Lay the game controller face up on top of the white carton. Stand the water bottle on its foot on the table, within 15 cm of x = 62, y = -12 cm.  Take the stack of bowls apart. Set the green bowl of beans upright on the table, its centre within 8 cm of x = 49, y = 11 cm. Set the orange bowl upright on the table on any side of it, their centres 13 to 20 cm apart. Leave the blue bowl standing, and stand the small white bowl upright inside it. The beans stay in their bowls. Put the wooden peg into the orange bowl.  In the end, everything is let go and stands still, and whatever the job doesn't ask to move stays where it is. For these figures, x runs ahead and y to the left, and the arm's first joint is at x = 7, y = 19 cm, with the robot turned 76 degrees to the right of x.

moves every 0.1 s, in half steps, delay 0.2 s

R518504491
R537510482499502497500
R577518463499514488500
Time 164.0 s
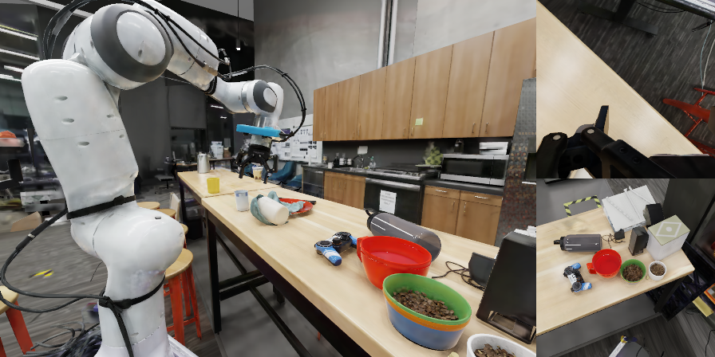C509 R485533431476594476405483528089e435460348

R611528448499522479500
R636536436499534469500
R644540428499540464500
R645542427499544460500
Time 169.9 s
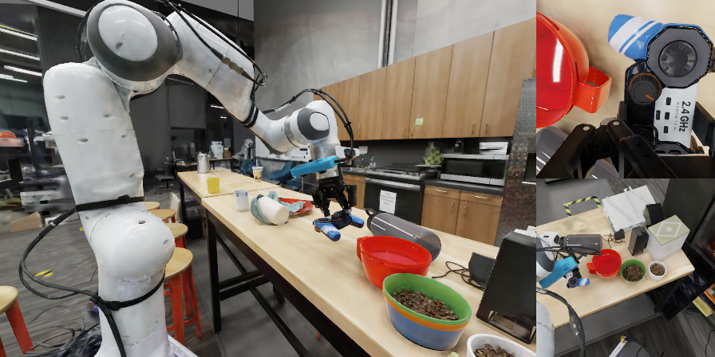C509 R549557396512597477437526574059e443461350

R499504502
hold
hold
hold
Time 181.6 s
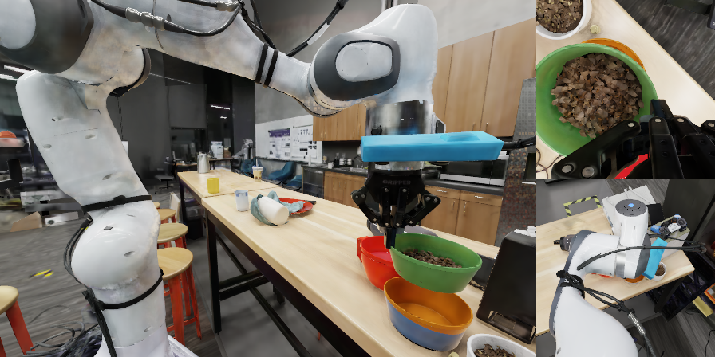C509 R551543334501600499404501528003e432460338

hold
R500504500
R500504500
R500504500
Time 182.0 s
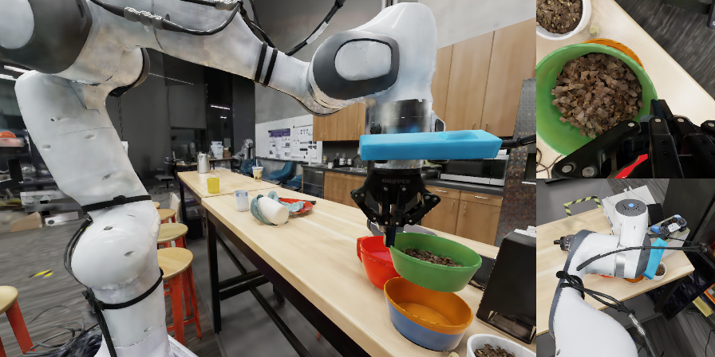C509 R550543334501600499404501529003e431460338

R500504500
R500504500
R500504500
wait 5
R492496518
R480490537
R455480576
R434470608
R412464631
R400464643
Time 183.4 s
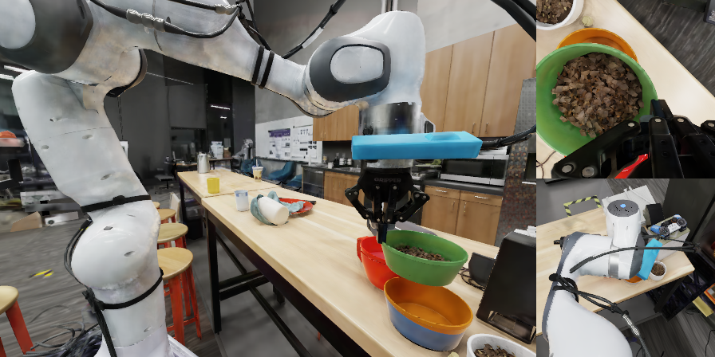C509 R548543340501600499404501529003e429460338

R394470647
R393476649
R393488649
R394496651505502503498e455514470
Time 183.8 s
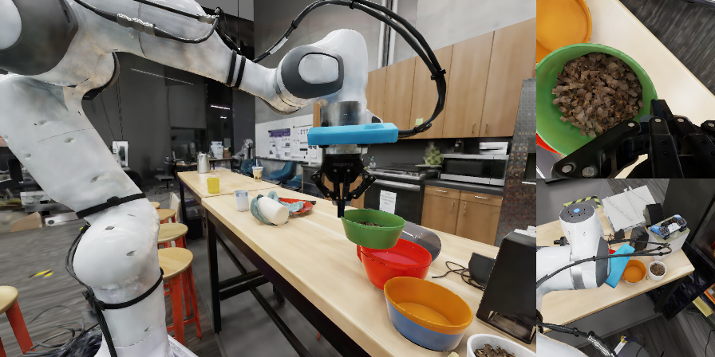C509 R536538361501600497404502529003e420461337

R396508652507502503498e467512471
R396518652507502503498
R400538647507500503498
R404556643507500503498
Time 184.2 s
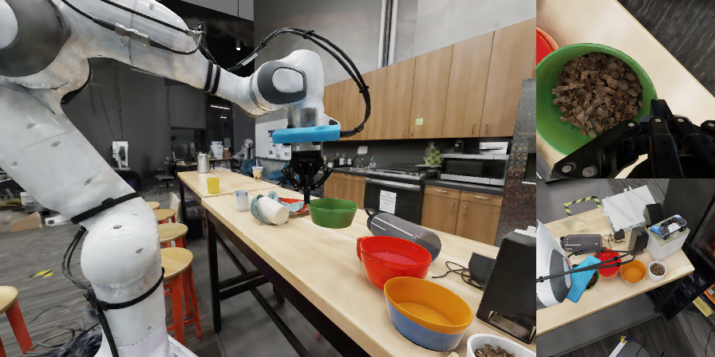C509 R522538383502600496404503529003e413462335

R422590625508500502498
R434616608508502502498
R457626573508502502498
R475624548507502503498
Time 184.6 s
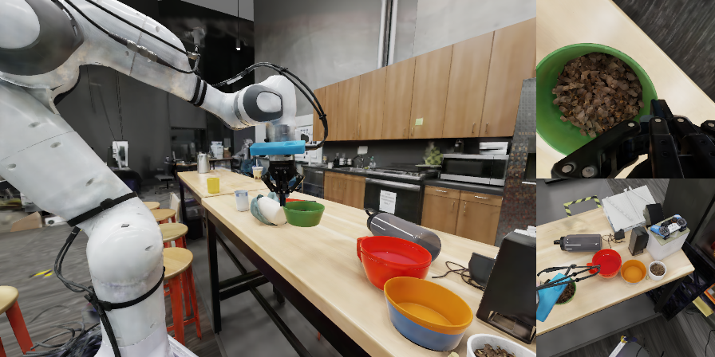C509 R509546403502600496404503528003e413463335

R489598528507502503498
R495570520507502503498
R495538520507502503498
R495516520508502502498
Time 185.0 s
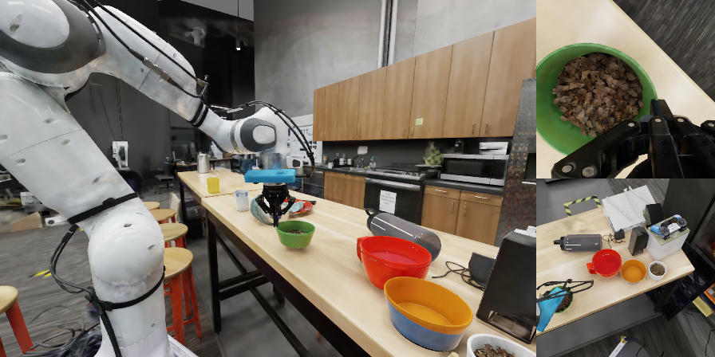C509 R505564408502600496404503528003e416462338

R495502520508502502525
R495498520506502501525
R495498520506502501522
R493500519506500501512
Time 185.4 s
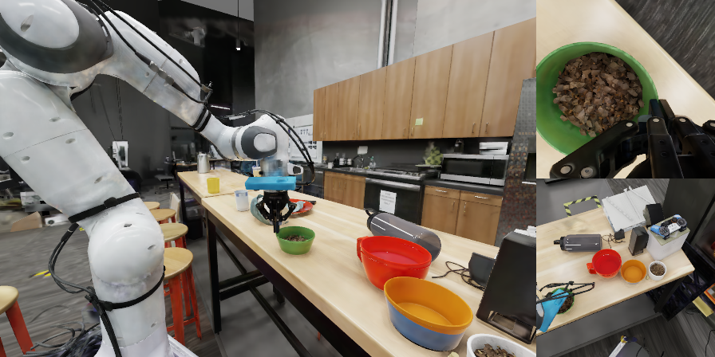C509 R505567409502600496404503529011e418461339

R495500515
R496500509
R498500504
hold
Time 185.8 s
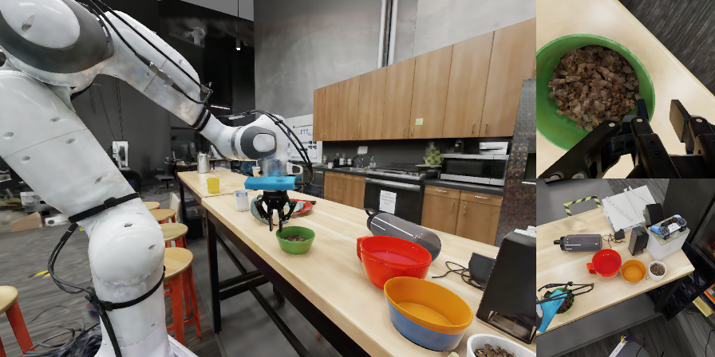C509 R505567411502600498404502529028e418461339

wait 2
R501484498
R502468496
R520450472
R537432444
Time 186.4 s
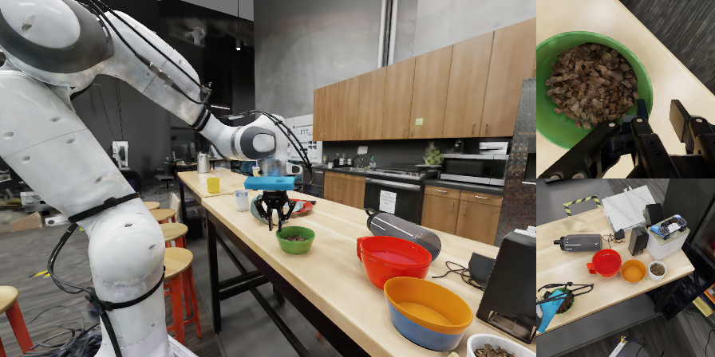C509 R505567411502600499404502529028e417461338

R561430403
R583434369
R595446348495498502500
R599456341492498503500
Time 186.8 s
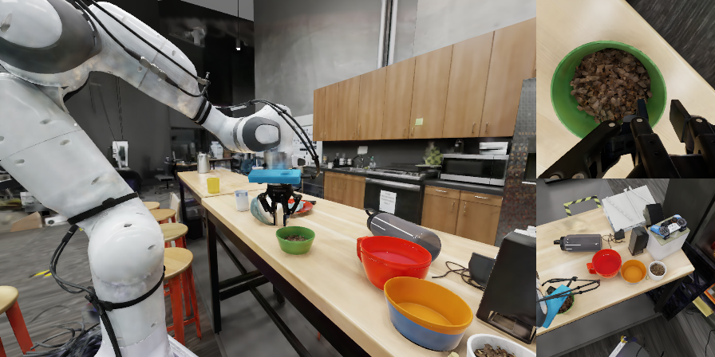C509 R510560405502600502405501530028e416462336

R599466341492498503500
R600470344492498503500
R603476345491498505500
R604480343489496504500
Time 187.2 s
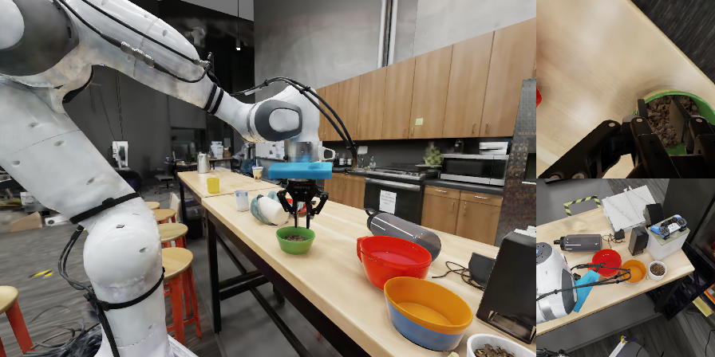C509 R524554384503600503405502530028e416462334

R607482343489496506500
R607486343489496506500
R605486346490498507500
R604488348490498507500
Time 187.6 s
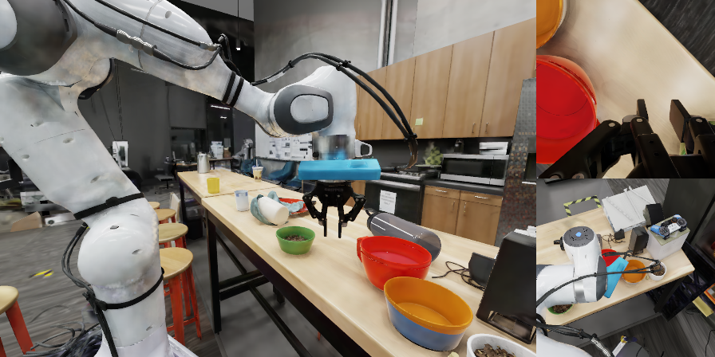C509 R538552363504600504405502530028e422461336

R586490373489498508500
R571492396489498508500
R545494437492496507500
R525494465494496508500
